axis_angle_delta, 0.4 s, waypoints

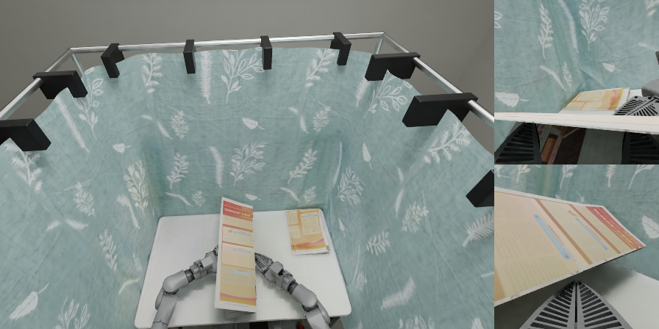R 527 4 63, 75 63 -20, 66 -74 14, 0. L 536 81 120, 47 -88 -9, -86 -44 -26, 119. Camera -44 45 1291, 70 -3 -71, -6 -100 -2

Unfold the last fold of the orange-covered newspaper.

right position: -0.1 0.9 1.6; rotation: -0.70 0.69 -0.19 0.2
left position: 0.1 1.3 1.8; rotation: -0.43 0.71 0.56 0.4; gripper: 12.0
